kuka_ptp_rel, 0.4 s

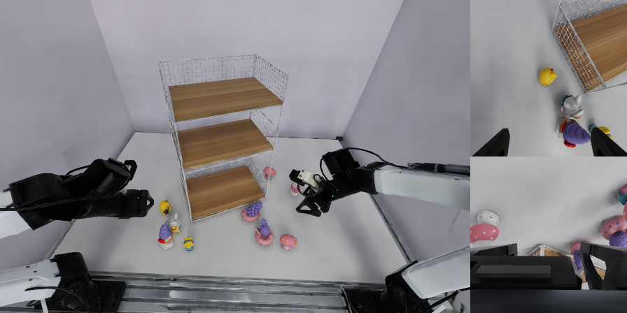R joints 25 82 47 -27 -18 -30, 272 -214 100, 27 47 -84, -87 50 0, 72. L joints -45 44 41 -52 -18 -39, 191 286 175, 60 -15 -78, -7 -99 14, 73. Camera -162 16 672, 75 0 -66, 3 -100 2

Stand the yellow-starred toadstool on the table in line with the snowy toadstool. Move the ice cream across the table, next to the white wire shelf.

R: PTP_REL {A1 9.50, A2 -6.21, A3 -4.39, A4 -1.87, A5 4.60, A6 6.91}
R: GRIP(72.8)
L: PTP_REL {A1 -9.03, A2 1.92, A3 -1.50, A4 -0.56, A5 -0.89, A6 -1.94}
L: GRIP(72.5)
